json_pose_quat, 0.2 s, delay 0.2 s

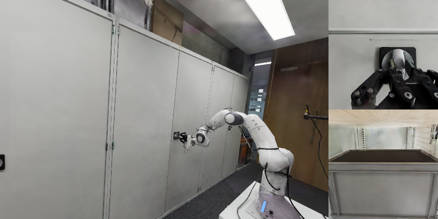R 833 43 450, 90 44 0, 0 -1 100, 28. Camera -156 972 854, 81 -58 -8, -57 -82 9
{"arm": {"position": [0.833, 0.043, 0.450], "rotation": [0.374, 0.377, 0.598, 0.600], "gripper": 0.028}}

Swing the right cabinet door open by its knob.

{"arm": {"position": [0.729, 0.029, 0.448], "rotation": [0.316, 0.318, 0.632, 0.632], "gripper": 0.000}}
